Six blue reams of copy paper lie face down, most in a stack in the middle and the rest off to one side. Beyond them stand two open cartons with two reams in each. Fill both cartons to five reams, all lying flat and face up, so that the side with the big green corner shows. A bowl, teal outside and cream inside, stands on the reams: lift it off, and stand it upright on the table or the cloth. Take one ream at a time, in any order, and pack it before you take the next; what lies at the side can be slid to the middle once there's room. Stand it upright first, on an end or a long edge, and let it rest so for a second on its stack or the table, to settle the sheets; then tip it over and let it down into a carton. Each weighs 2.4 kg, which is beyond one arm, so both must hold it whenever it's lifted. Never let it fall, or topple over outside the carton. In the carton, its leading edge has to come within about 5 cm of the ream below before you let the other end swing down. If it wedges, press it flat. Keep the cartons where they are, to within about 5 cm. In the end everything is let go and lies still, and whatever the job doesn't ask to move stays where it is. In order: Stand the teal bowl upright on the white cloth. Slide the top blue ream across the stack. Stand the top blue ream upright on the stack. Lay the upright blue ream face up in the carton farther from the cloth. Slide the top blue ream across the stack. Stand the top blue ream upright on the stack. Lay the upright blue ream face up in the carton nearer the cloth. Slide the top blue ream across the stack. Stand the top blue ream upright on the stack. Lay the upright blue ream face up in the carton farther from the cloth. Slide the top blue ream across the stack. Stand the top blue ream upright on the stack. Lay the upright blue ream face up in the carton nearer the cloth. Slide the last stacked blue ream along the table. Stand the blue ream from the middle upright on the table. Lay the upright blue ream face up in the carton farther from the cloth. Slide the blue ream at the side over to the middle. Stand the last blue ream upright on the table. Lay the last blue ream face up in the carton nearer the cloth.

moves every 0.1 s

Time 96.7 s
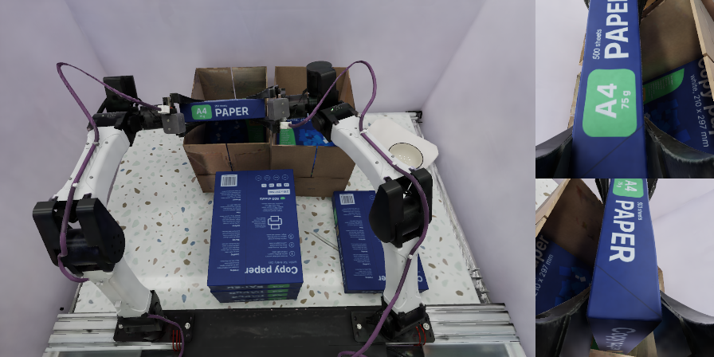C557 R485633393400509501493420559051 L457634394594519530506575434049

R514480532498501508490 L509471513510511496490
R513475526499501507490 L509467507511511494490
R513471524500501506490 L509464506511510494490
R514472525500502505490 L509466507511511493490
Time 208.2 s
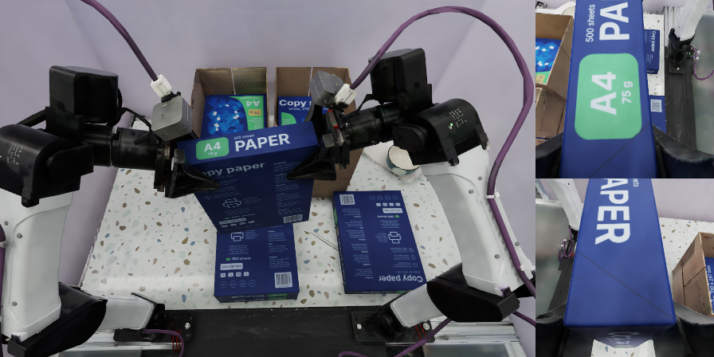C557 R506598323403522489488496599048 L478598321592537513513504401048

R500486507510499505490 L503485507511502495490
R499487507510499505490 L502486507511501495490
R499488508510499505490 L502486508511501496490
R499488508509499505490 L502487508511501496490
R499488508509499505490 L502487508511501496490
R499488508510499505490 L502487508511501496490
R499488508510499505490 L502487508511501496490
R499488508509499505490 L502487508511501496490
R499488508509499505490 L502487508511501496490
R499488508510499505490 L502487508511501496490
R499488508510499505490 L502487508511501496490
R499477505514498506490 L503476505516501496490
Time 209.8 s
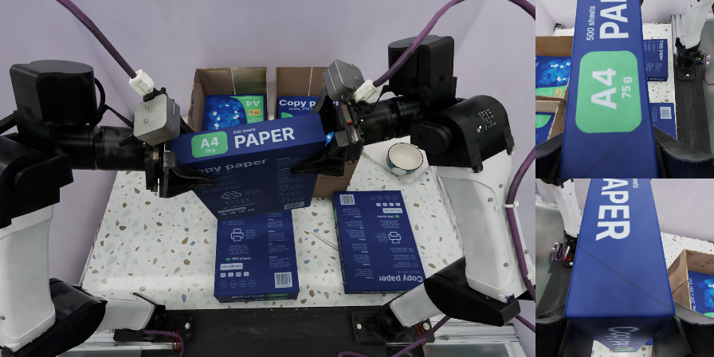C557 R507589321402518490486482598048 L479589318593532518513518403048

R494487514535495507490 L502485513537501502490
R493486514539495508490 L501484514541502502490
R493483513543495509490 L501482513545503502490
R493481512545496510490 L501480512548505502490
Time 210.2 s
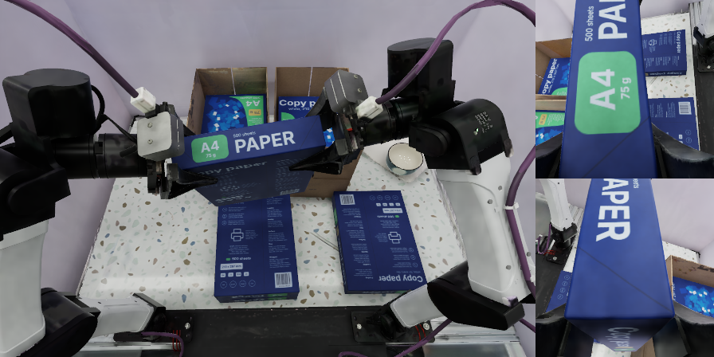C557 R506589322402518490484468593048 L478589319591533525513534407048

R493479510547496511490 L502479511550506502490
R492476510549496511490 L502477511551507502490
R491474511552496511490 L502475513553507502490
R490472513554497512490 L502474516555507502490
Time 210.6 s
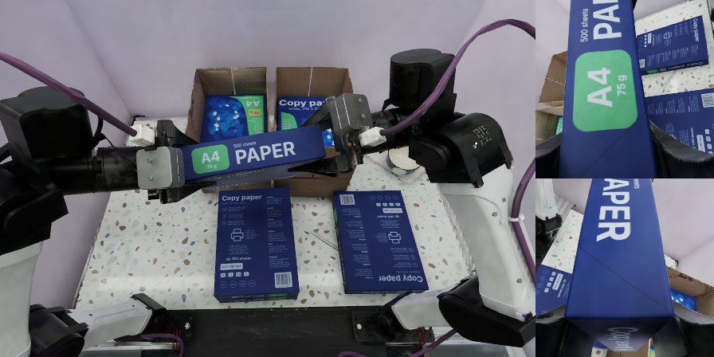C557 R505590322402516491484451586048 L478590318591530528509553415049

R490471513556497512490 L502473517556507503490
R489471514558498512490 L502471518557508503490
R488469515559499511490 L501469520557509502490
R485468522559500510490 L497467529557508500490
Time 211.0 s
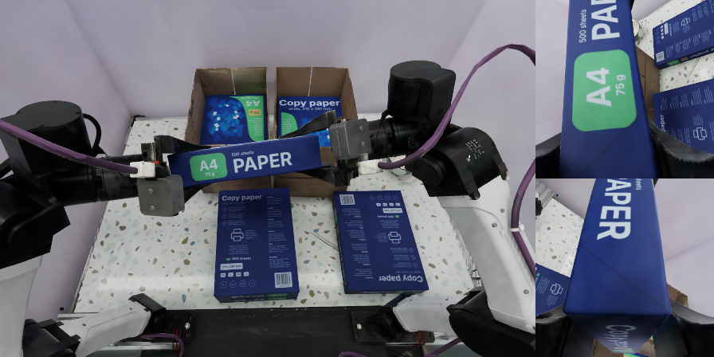C557 R504592323401515493485434574049 L476591320591528531504569428050

R482468529559502509490 L495465536555508498490
R479468534557501507490 L492464542553507496490
R477467537555499505490 L490463545550504494490
R475467539553497504490 L487461547548501493490
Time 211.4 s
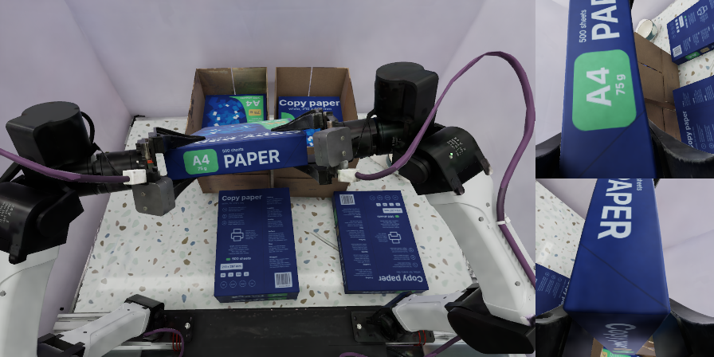C557 R500594330402517498486425565049 L472594328592522531503578437050

R474464537552496503490 L485457547547499493490
R475461534551496503490 L485452547548500493490
R476459531550496503490 L485449547548500493490
R476461532548497503490 L483449549547499495490
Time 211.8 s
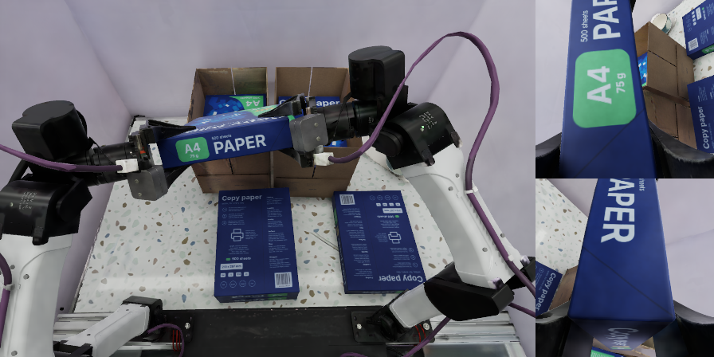C557 R495595339402522499482421559049 L467596336593515535509581441050

R475464531546497503490 L482452550545499496490
R477468526543497504490 L485454545542499497490
R478472526540497504490 L485457547540498498490
R478475525539497504490 L486460546538498500490
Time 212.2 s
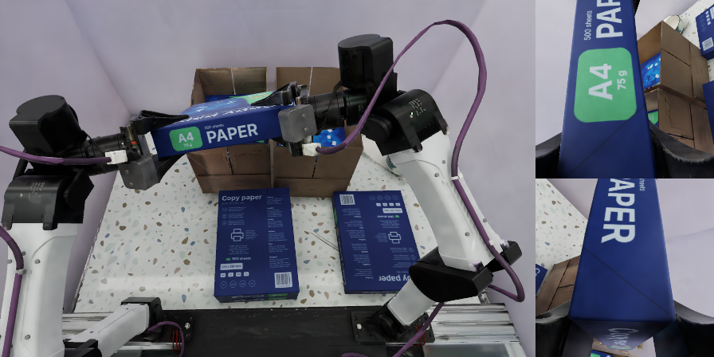C557 R493593345403523501481418555049 L464595341594509534512583445049

R477476524538497503490 L485460544538496501490
R477477522538496503490 L485460542538495501490
R479477518537495503490 L487460537538494502490
R481478514535495503490 L489462531536495502490
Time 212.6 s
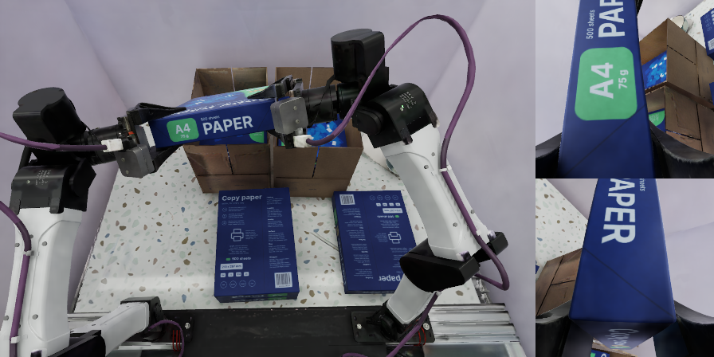C557 R491593349403523503482418554049 L462595346594507533513583445049

R483480511533495503490 L491465527534495502490
R484482510531496503490 L492467526532495502490
R484483511530496503490 L492469526531495502490
R484484512529497502490 L492471525530495502490
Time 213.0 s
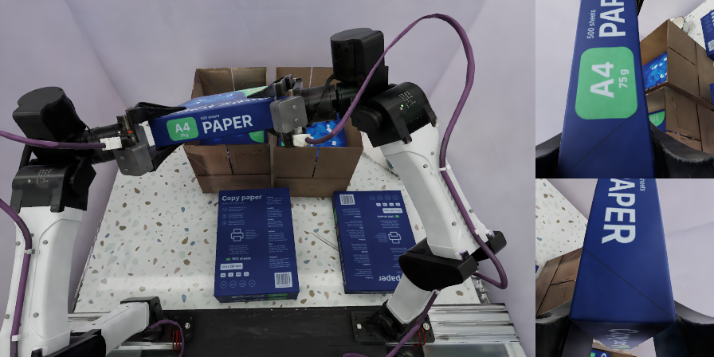C557 R491594349403523503482418554049 L462595346594507532513582444049

R484485512528497502490 L492472525530496502490
R485485513528497502490 L493473526530496503490
R485484513528497503490 L492472526530495503490
R484483514530497503490 L492471526531495503490
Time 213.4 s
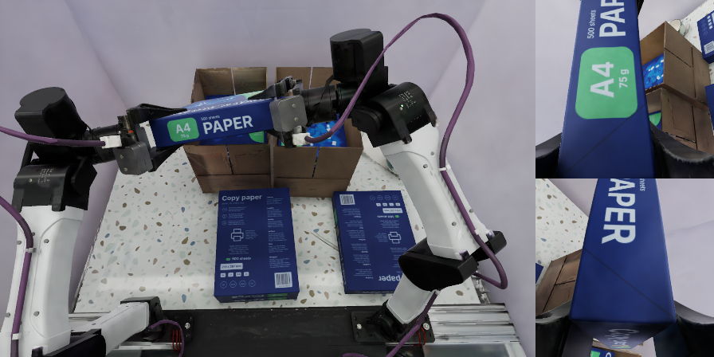C557 R491594349403524503482420557049 L462596346595507531514580442049

R484483514530496503490 L492470526532495503490
R484483514530496503490 L492470526532495503490
R484483514530496503490 L492470526532495503490
R484483513530496503490 L492470526532495503490
R485482513530496503490 L492470525532495503490
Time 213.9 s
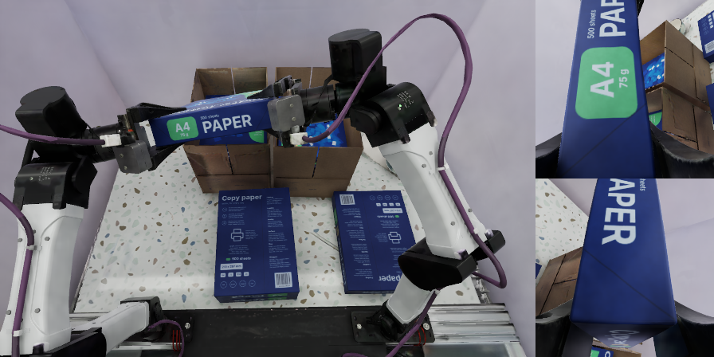C557 R490595350403524505483419556049 L462597347595506532514581442049

R486482511529495503490 L493470522531495503490
R488481507527494503490 L495469518531495503490
R491480502525494503490 L498468513529496503490
R493480498522494503490 L499468509527497503490
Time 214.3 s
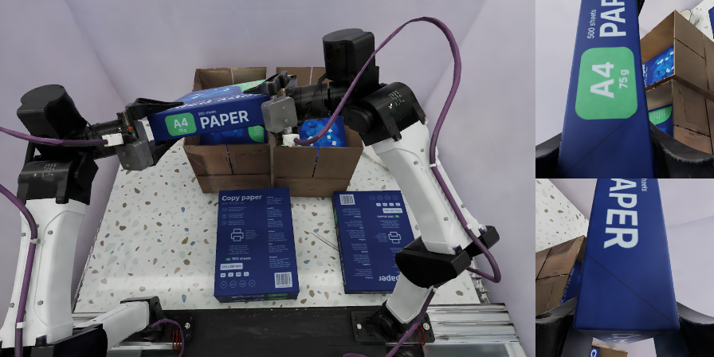C557 R489595354403523508483414549050 L460596351594506535514584448049

R494482495519494503490 L500469507525498502490
R495483493516494502490 L501471504522499502490
R496485492514495502490 L502472502520500501490
R497486491511495502490 L502473501518501500490
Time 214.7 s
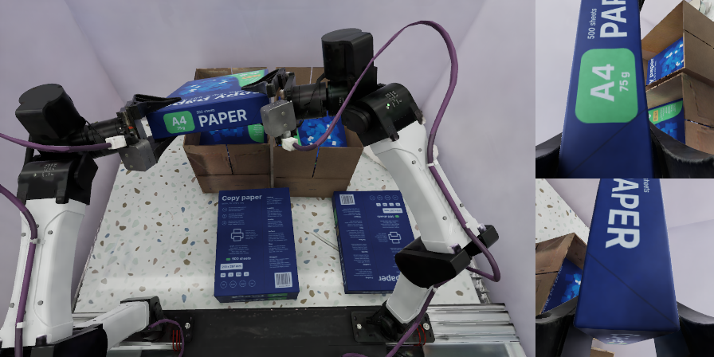C557 R488594355403522508483410541050 L459595352593506537513588454049

R497487491509496502490 L502474501517501500490
R498487491508496502490 L502475500516501500490
R498488492506496502490 L502475500515501500490
R498489492505497502490 L502475499514502500490
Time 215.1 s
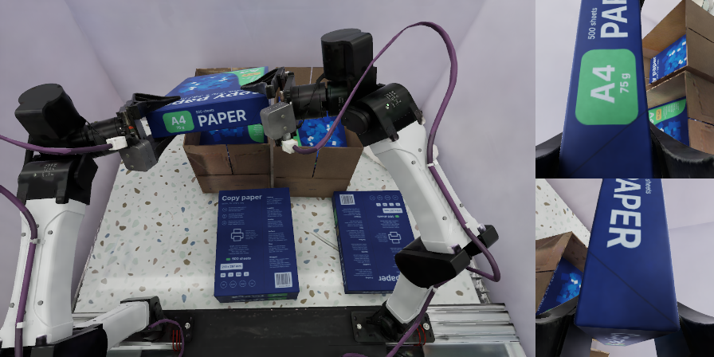C557 R488593355403522508482409538051 L459595353592505538513589455048

R499488492505497502490 L502476499514502499490
R499488492505497502490 L502476499514502499490
R499489492505497502490 L502476499514502499490
R499488492505497503490 L502476499514502499490
R499489492504497502490 L502476499514502499490
R499489492504497502490 L502476499514502499490
R499488492504497502490 L502476499514502499490
R499489492504497502490 L502476499514502499490
R500500500500500500490 L500500500500500500490
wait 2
R500498500 L500497500
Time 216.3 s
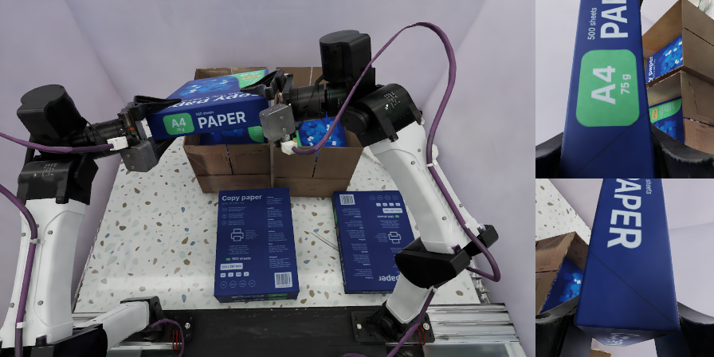C557 R487595355403524508481410539051 L459597352592507538513587453048

R500496501 L500494501503500500490
R500494501 L500493501504500500490
R500494501 L500492501504500500490
R500494502 L500492501504500500490
R500494502 L500492501504500500490
R500494502 L500492501505500500490
R501499505502499502490 L501499505505500500490
R502505509502498503490 L501506508505499499490
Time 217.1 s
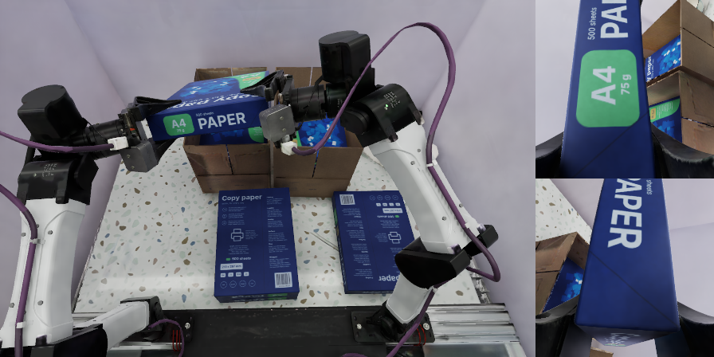C557 R487595355403524508481410540051 L459597353592507538513587452048

R503511513502497503490 L502513511505499499490
R504514515502496503490 L503518513505499499490
R505511514503496504490 L504516513506498499490
R506505513505495505490 L504511512508499499490
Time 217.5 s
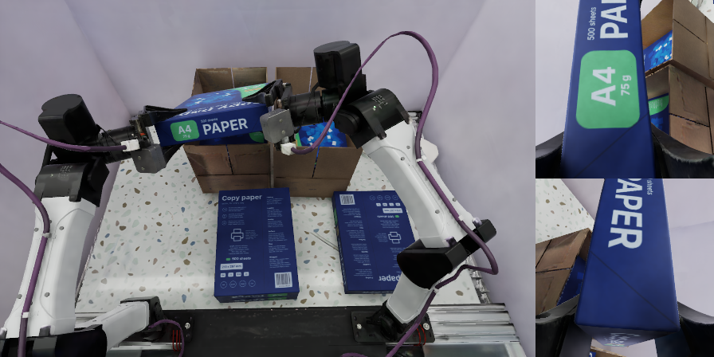C557 R488604358404526505479413545051 L459606356592509539514584447048

R506502513507495506490 L503508512511498500490
R506498513508495506490 L503506511512499500490
R507497513508494507490 L503506512513499500490
R507497513507494507490 L503507512512499499490
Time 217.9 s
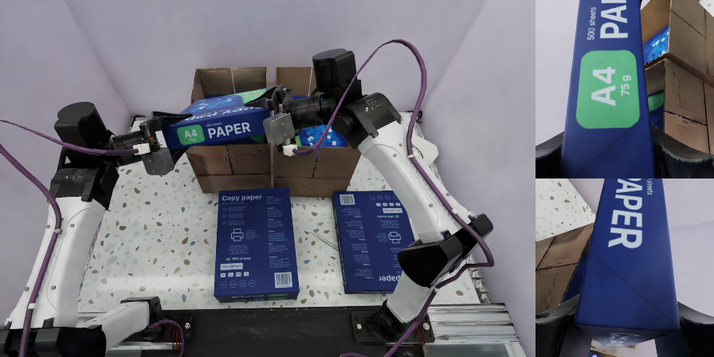C557 R488610362404526503478413544051 L460612359591509540515584447048

R507499514507493507490 L502510513512499500490
R507502515504493507490 L502514513510499499490
R501501513502493508490 L497511512508499500490
R497501513500493509490 L492508511506500500490
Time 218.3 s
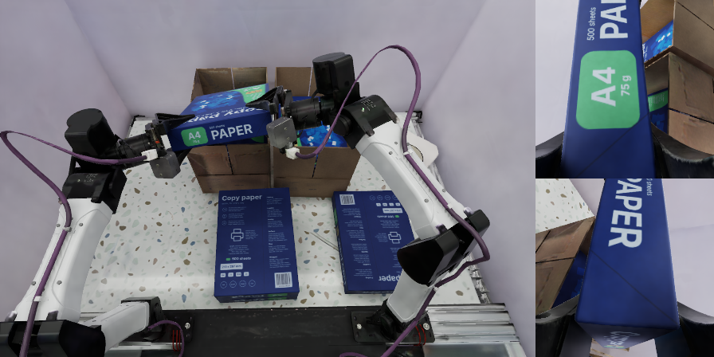C557 R488613364403525502478411539051 L460615361591507542515587452048

R493501512498493509490 L489506510504501500490
R490502513497493509490 L487505509503502500490
R487503513496493509490 L485505509
R486504512495494509490 L484504507501503499490
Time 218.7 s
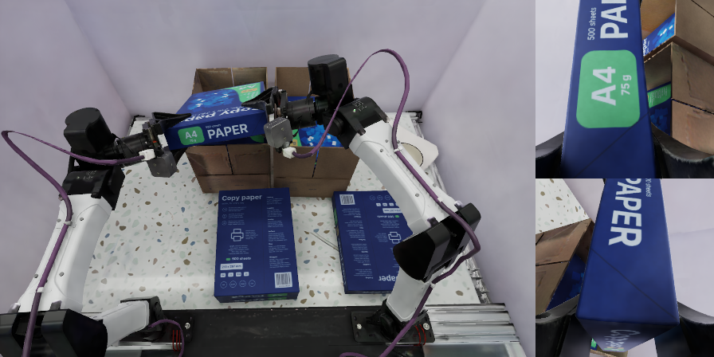C557 R485615367403522499479410538051 L457617364591507542515587453048

R487504511494494509490 L485503505500503499490
R487500509496494509490 L485497503502504499490
R492499520497495510490 L490495510503505500490
R497500532498497511490 L496494519503506502490
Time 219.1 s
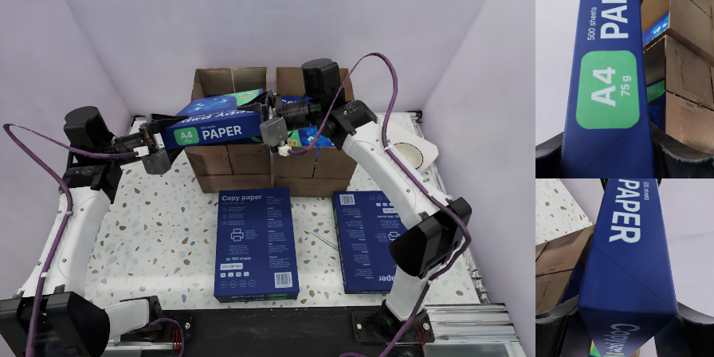C557 R483618368402520496481412543051 L454621366592508539514585449048

R502504544498498512490 L501496527503507503490
R506505550499499513490 L505496530503508503490
R509502550499499513490 L508494527504508502490
R511498549500500512490 L510490523504509501490
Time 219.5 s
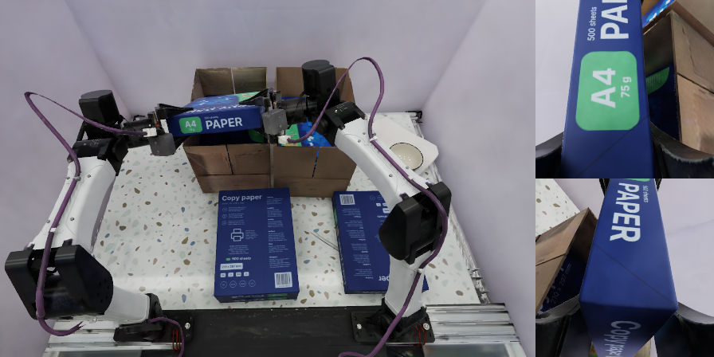C557 R482625379401513495486413548051 L454627379592515536509582444048

R512494548501501512490 L512486520505511500490
R513490549501502512490 L513482519505512499490
R515487549502503512490 L515479518505513498490
R517484549502504511490 L517477516506513497490
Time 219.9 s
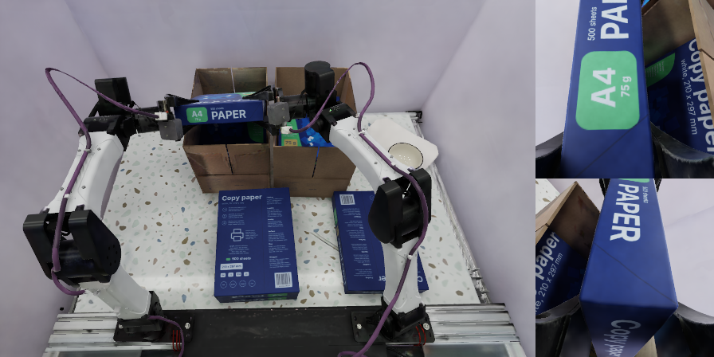C557 R483631391400507495492414551051 L455631391591521534504581441048

R516480542501504509490 L515475509504513495490
R515476536500503508490 L513473502503512493490
R515473530498503507490 L513472496501512492490
R516473528497503506490 L513472494500512492490
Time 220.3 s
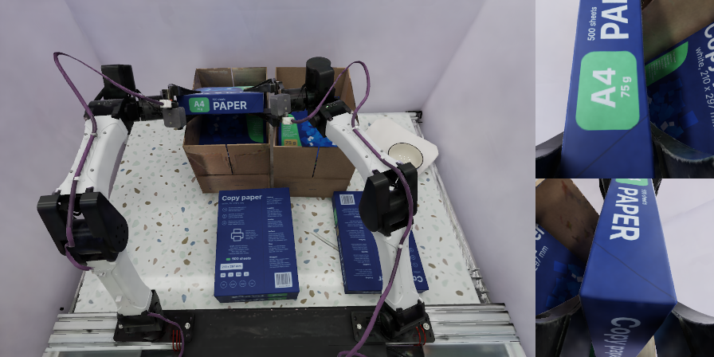C557 R483631398400502493495415552051 L454631399591523534502580441048

R516473529497504505490 L514472495500512492490
R516475531498505505490 L514475496501512491490
R517476531498507504490 L515476495501512491490
R517478535500510504490 L515478498501512491490
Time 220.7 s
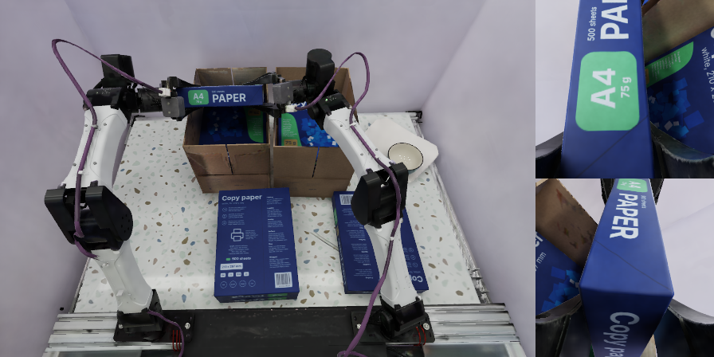C557 R483629401401500487493418557051 L454629402591524533502577437048

R514485531499511503490 L513484500500510493490
R512493526499511502490 L511490500501508494490
R511500523499510502490 L510496499501507495490
R511501522500510502490 L510497499502507495490
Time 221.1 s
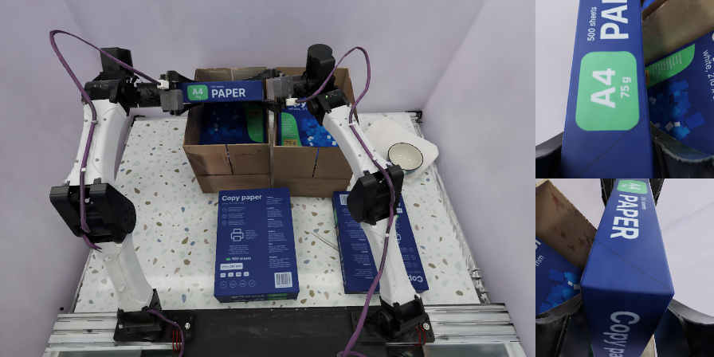C557 R482627402401499486493420559051 L454628403591525532502575434048

R509503521499510501490 L508498500501506496490
R508505519498509501490 L507501501500505497490
R507508518498509501490 L506503502500504497490
R506510517497509501490 L505504504499503498490
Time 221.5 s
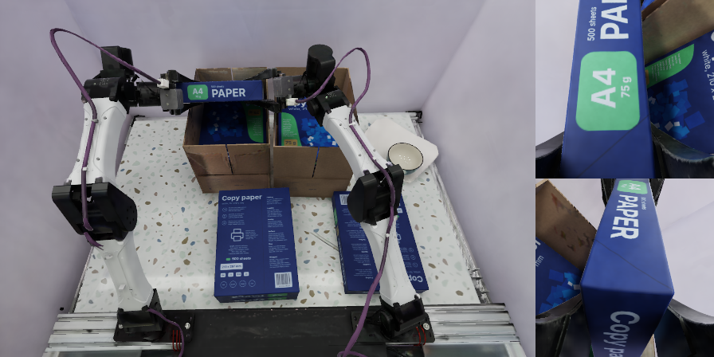C557 R483627402401499487493420559051 L454628403592526531501575434048

R504512515496508500490 L504506505498502498490
R504512515496508500490 L503506505498501498490
R504511515496508500490 L503506505498501497490
R504511515496508500490 L503506505498501497490
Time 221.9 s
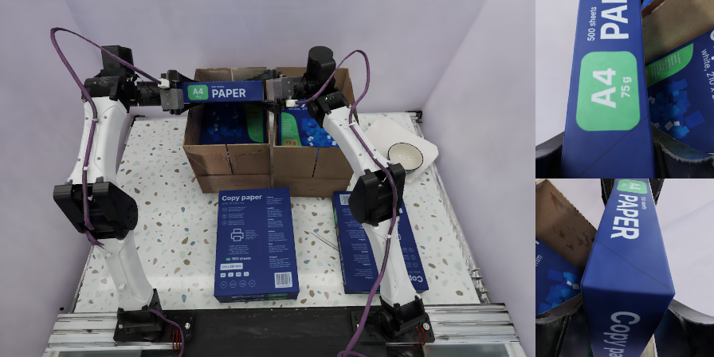C557 R483627402401498487494419558052 L454628403591526531501575434048

R504511515495507500490 L503506505498501497490
R504511515495507500490 L503506505498501497490
R504511515495507500490 L503506505498501497490
R504511515495507499490 L503506505498501497490
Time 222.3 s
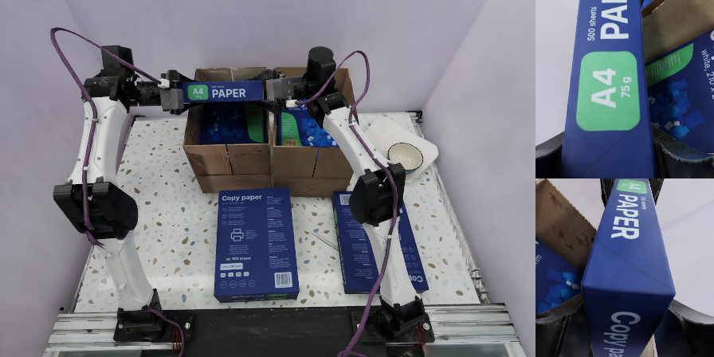C557 R483627402401498488494419558051 L454628403591526531501575434048

R504511515495507499490 L503506505498501497490
R504511515495507499490 L503506505498501497490
R504511514495507499490 L503506505498501497490
R504510514495506499490 L503506505498501497490
R504510513495506499490 L503506505498501497490
R504510513495506499490 L503506505498501497490
R503510512495506499490 L503506505498501497490
R503510512495506499490 L503506505498501497490
R504510512495506499490 L503506505498501497490
R504510512496506499490 L503506505498501497490
R503510512495506499490 L503506505498501497490
R503510512495506499490 L503506505498501497490
R504510512496506499490 L503506505498501497490
R503510512495506499490 L503506505498501497490
R503510512495506499517 L503506505498501497520
R504510513495506499517 L503506505498501497520
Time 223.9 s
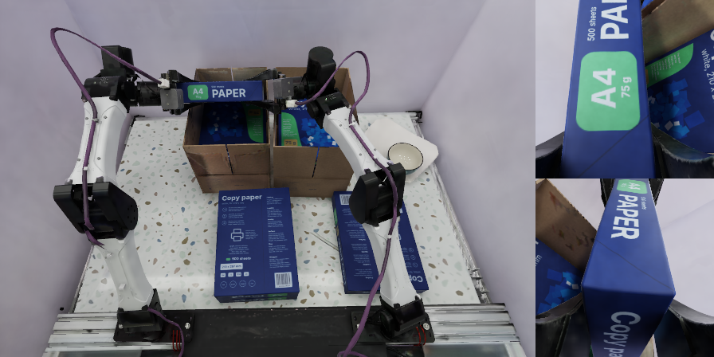C557 R482626402401497488495416555059 L454627404591526531501577436057

R504510512496506499516 L503506505498501497520
R504516512487506498500 L503513501493501497500
R504518511484505498500 L503514500493501497500
R505518511484505498500 L503514500492501497500
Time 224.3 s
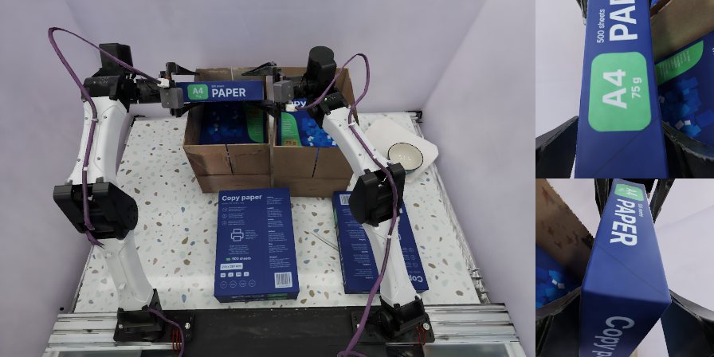C557 R482625402401497487497413549069 L454625405591525532501579438069

R505518511483505497500 L503514499492501497500
R509514510483505496500 L498512499492500499500
R514510510484505495500 L493510499492498500500
R519505509487507494511 L487507499493497502510
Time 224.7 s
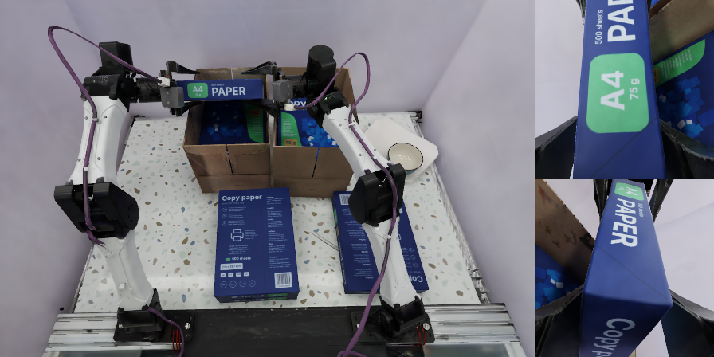C557 R482624403401497490497413548070 L454624405591525533500580440071

R525502507489508493511 L483505497493496503510
R528505504493507493516 L478507494490495504514
R531506502494506492508 L472508492488493504507
R536505499495505492505 L467507489488491505500
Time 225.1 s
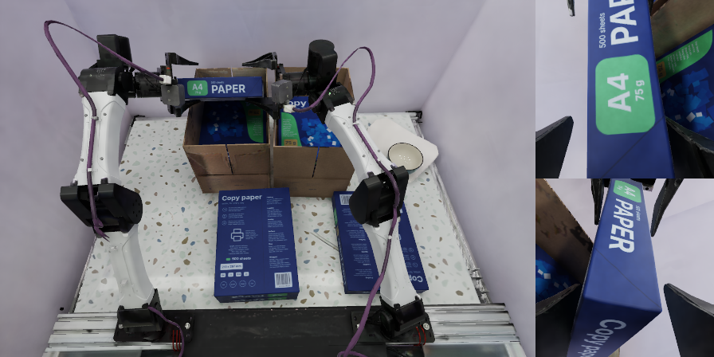C557 R483621403400501494497408539087 L453622406589529535496582443088

R540506497495504492500 L462508487488490505500
R544504495496504493500 L459508486488489505500
R547502494496503494500 L457508486489489504500
R548501493497503494500 L458509486489488503500
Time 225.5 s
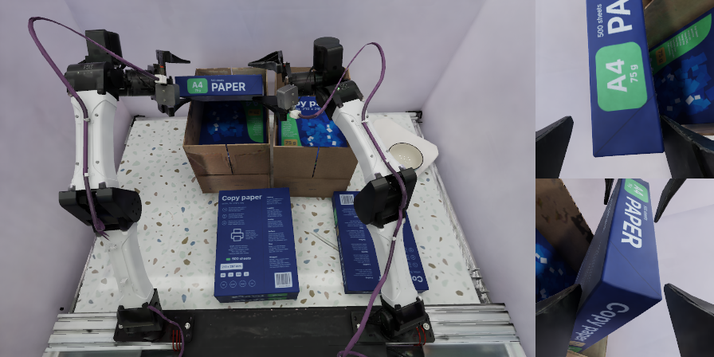C557 R488620402400506496493404528087 L449619405585534540493583445088

R500500500500500500500 L500500500500500500500
R500500500500500500500 L500500500500500500500
hold
R503504501495500500500 L498505499496500498500
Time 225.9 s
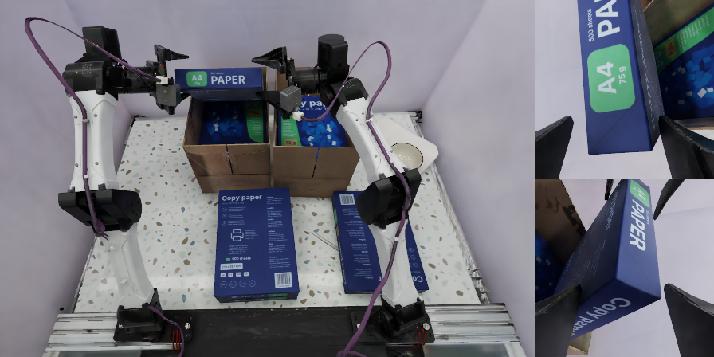C557 R490618403400506498494402519087 L449616406584534543490587451088

R503508499491499500500 L500509496493501497500
R503509498490499499500 L500510496492501496500
R503509498490499499500 L500510496491501496500
R503510498489499499500 L500512495490501496500
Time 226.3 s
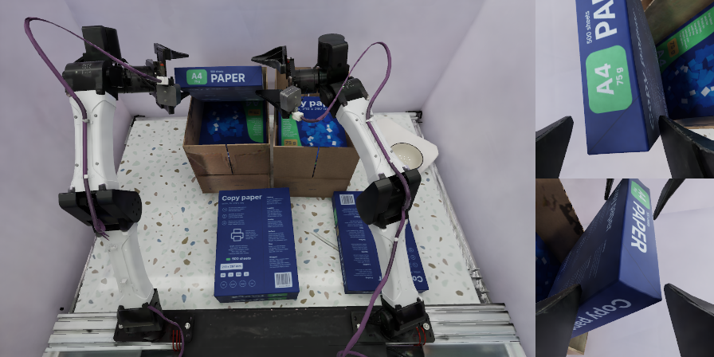C557 R489617403400506499494402517087 L449616406583534543489587452088

R503510498489499499500 L500511495490501496500
R503510498489499499500 L500512495491501496500
R503509498489499499500 L500511495491501496500
R503509498490499499500 L500511495492500496500
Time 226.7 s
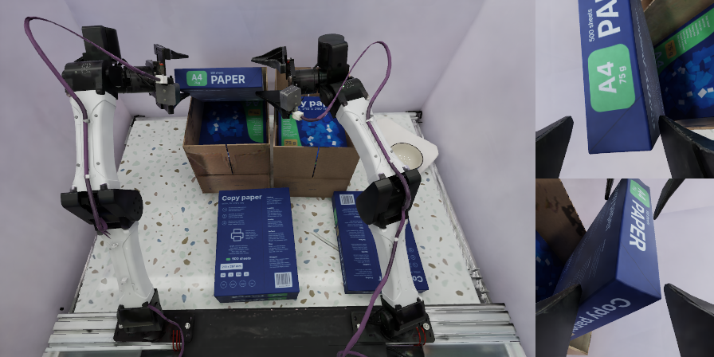C557 R490618403400506499493403521087 L448617406584534542491586450088

R502507499493499500500 L501509496493501497500
R502506501496499500500 L501507498496500498500
R502502502 L502501500
R501500502
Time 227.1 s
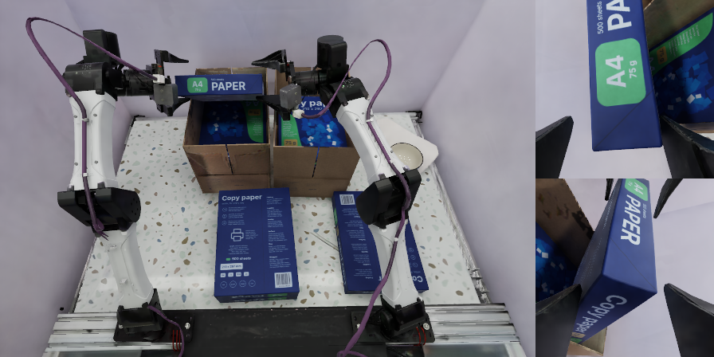C557 R490620402400508498492405529087 L448619405586533540494583445088

R500499502503499501500 L502499501
R500499502504499501500 L502499501
R500499502504499501500 L501499501
R500499502504499501500
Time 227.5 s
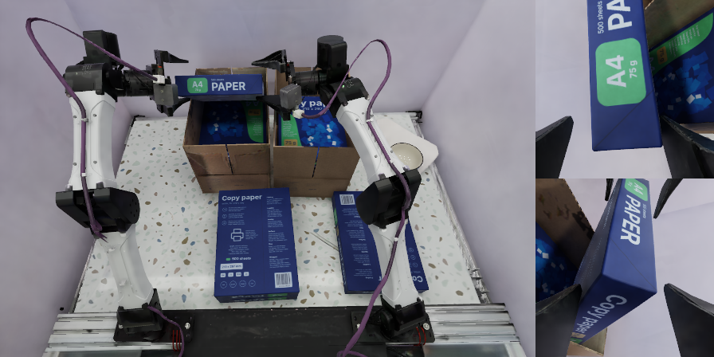C557 R490620402400507497492405529087 L448619405585533540494583445088

R500499502503500501500 L499499502
R500499502 L499499501
R500500502 L499499501
R500499502 L499499501
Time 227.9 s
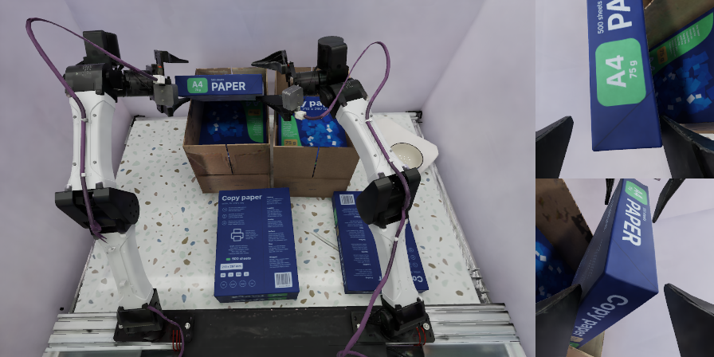C557 R489620402400505494493404527087 L448619405585533540494583445088

R500499502 L499499501
R501498502499503499500 L499499501
R502498502499503498500 L499499501
R509498503500503498500 L492497499501501500500
